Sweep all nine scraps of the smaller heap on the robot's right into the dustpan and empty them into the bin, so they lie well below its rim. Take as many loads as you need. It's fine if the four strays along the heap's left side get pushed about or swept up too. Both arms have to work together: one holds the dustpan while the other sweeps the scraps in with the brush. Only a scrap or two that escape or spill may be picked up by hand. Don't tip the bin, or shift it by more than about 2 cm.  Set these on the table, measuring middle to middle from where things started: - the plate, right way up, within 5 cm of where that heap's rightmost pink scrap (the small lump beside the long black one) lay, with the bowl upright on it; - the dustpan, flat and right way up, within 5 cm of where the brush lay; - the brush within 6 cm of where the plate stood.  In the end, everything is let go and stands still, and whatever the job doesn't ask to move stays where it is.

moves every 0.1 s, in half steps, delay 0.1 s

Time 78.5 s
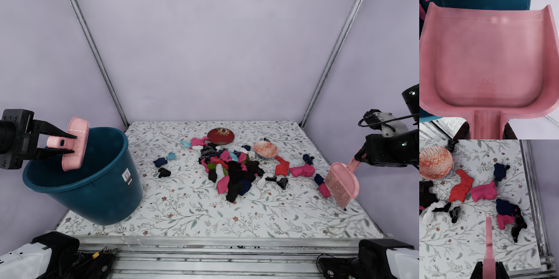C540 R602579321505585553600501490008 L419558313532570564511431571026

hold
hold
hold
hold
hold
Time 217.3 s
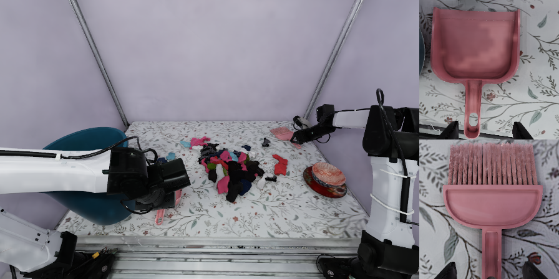C540 R614637410479582553594501535057 L460619312496594535599500511048

R493546503
R493550500
R493554496
R492544494
R493534493
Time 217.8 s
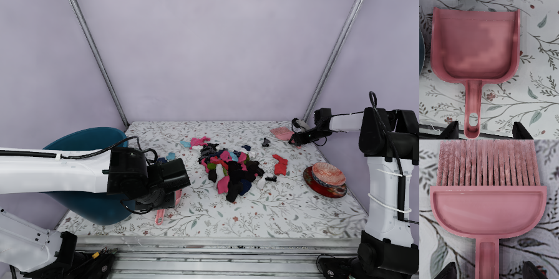C540 R614642412479581555594501535057 L460619312496594535599500511048

R491524492496504499460
R492526490496504499460
R492526487496504499460
R493526488494504501479
R493526486493504500480
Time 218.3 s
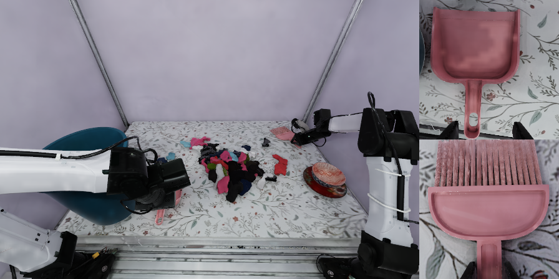C540 R614643413479580556594500534021 L460619312496594535599500511048

R494526484491502499480
R488502478491502499490
R483478472491500499490
R477454466490500501490
R474432461490500501490
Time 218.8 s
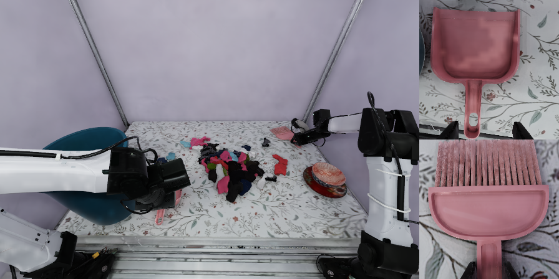C540 R614643413481580557594500533021 L460619312496594535599500511048

R474410461493500500490
R479390467
R485374476
R489366481506502499490
R493388488507502497490
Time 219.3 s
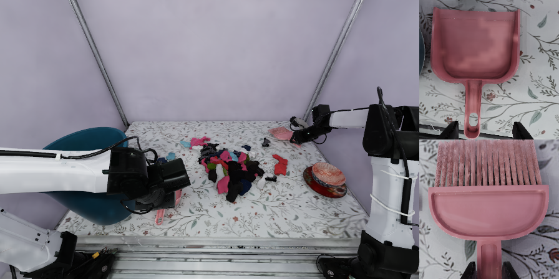C540 R608635406479583551594503534021 L460619312496594535599500511048

R498410496508502498490
R504426505508502498490
R506432509511502498490
R507430512511502498490
R507430514514502497490
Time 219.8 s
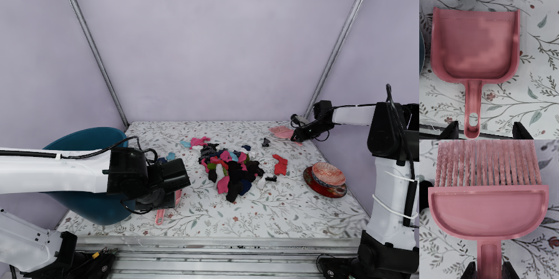C540 R607631404479585549594504533021 L460619312496594535599500511048

R507432514514500497490
R505444511513500499490
R506470506507500500490
R504498501
R504516498
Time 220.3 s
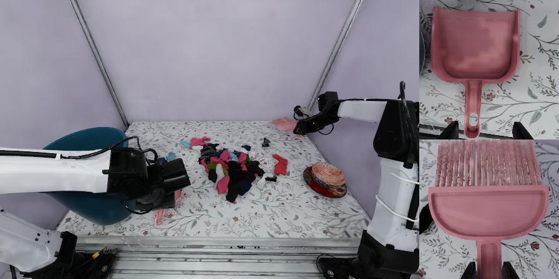C540 R607620406480581555594500533021 L460619312496594535599500511048

R502520497
R501520498
R501518498
R499518497
R498518499
R497518498
R498518499
R498516499
R498512499
R498506499
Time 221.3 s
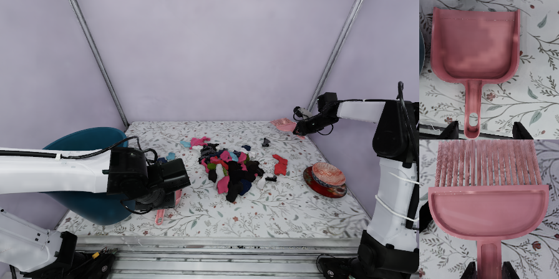C540 R607622406480582554594501533021 L460619312496594535599500511048

hold
hold
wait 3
R471500504
R441500509504498501490
R417500512504496501490
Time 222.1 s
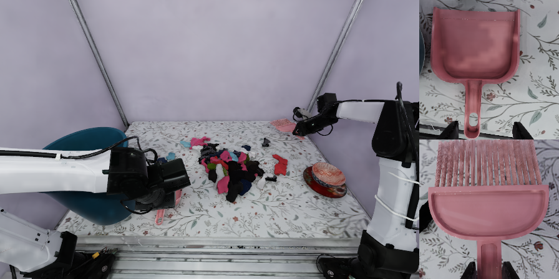C540 R607622406479582554594502534021 L460619312496594535599500511048

R396502515506494502490
R397496517507496500490
R407498520509500501490
R415502520508504498490
R416506521508504498490
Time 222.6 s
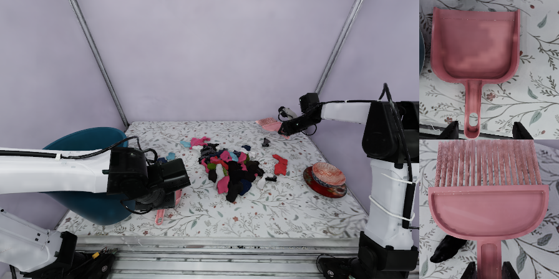C540 R587622408473579555591503540021 L460619312496594535599500511048

R412510520506504499490
R412508520506504499490
R412502523508504498490
R412488530513504499490
R411476539516504501490
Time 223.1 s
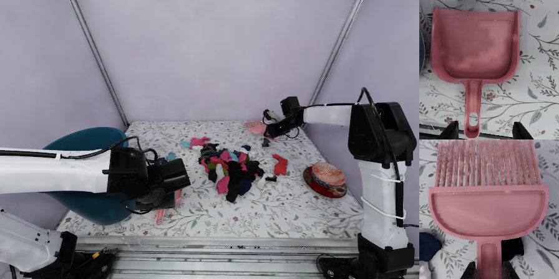C540 R570626408471580553590504543021 L460619312496594535599500511048

R410474541518504502490
R408476540516504501490
R409482535514504500490
R407482534514502500490
R407482531513502502490
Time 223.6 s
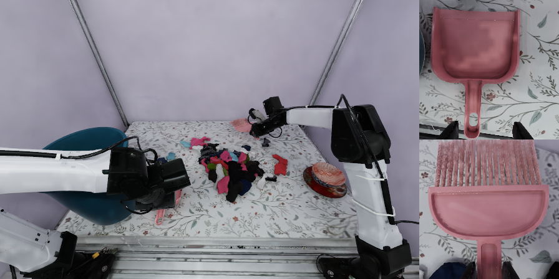C540 R552626412468577556589503546021 L460619312496594535599500511048

R408482530513504502490
R408482530513504502490
R407482527513504502490
R410484524512504501490
R412494523510504499490
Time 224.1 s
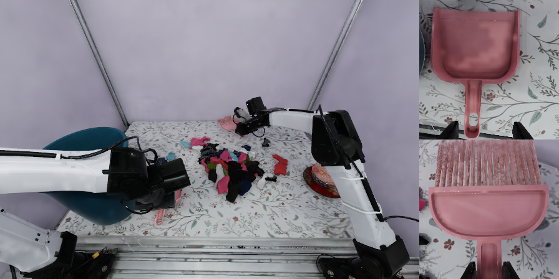C540 R533626415464573559587503550021 L460619312496594535599500511048

R413504521508504498490
R433530520506506499490
R452554518504506498490
R476568515502508497490
R488564521504508498490
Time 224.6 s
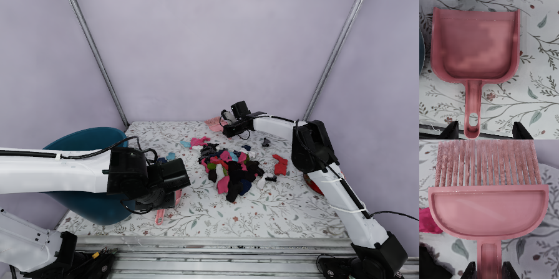C540 R518633418462571559585503552021 L460619312496594535599500511048

R493536524508508498490
R490510525512508501490
R493506522510508499490
R494516516508508498490
R497516512506506499490
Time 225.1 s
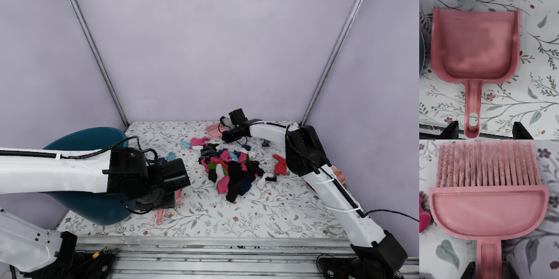C540 R517641419462572558586503552021 L460619312496594535599500511048

R497518508504506498490
R499518504502506497518
R499518504502506497518
R501518503501506496517
R499512504502506497500
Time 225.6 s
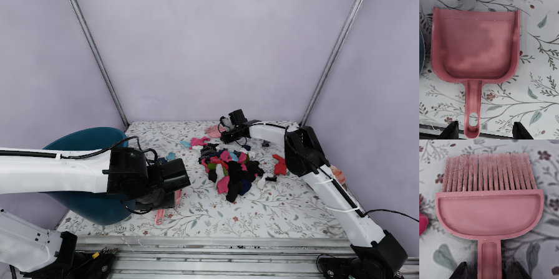C540 R517642420462571559586502552037 L460619312496594535599500511048

R499506504502506497500
R499508502
R504484491
R512460479
R516438470
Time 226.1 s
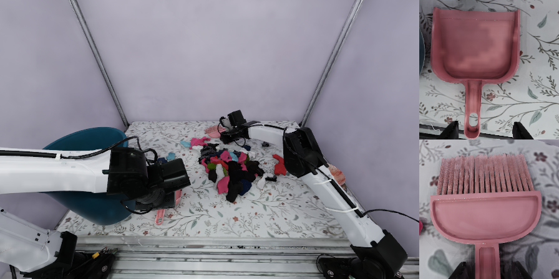C540 R517643421465570562587500549037 L460619312496594535599500511048

R521416461
R521392461
R518370466
R512376479507498504500
R506394487508498506500
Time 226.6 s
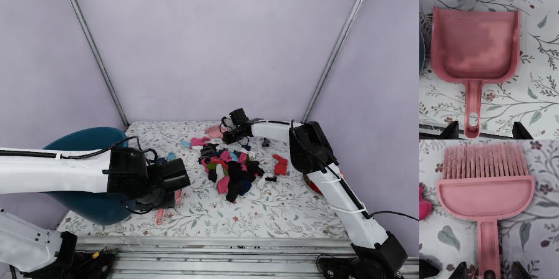C540 R520638415467574559587500549037 L460619312496594535599500511048

R504422493507498504500
R506448492
R506452492
R506452492
R504450493
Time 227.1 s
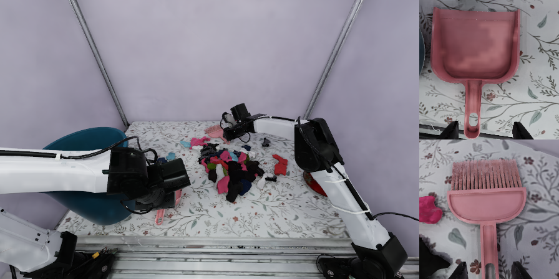C540 R520633414466573560587500549037 L460619312496594535599500511048

R501448498505500503500
R499454504507500504500
R499478504
hold
R501512503
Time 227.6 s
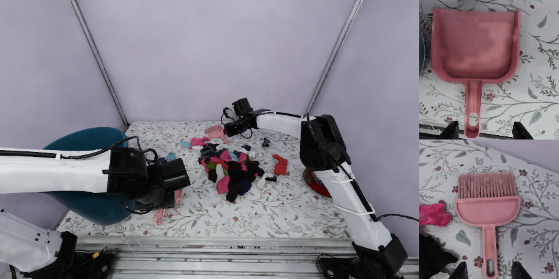C540 R521625414465571562587500549037 L460619312496594535599500511048

R501512503
R501512503
R501512503
R501512503
R499512502
R499510502
R499510502
R499510502
R499510502
R499510502
R499510502
R499508502
hold
R499496502
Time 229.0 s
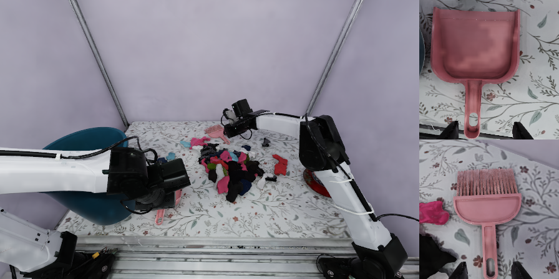C540 R521627414466572561587500549037 L460619312496594535599500511048

R499494502
R499494502
R499494502
R499494502
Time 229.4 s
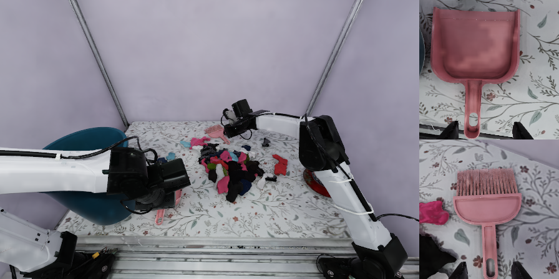C540 R521627414466571561587500549037 L460619312496594535599500511048

done
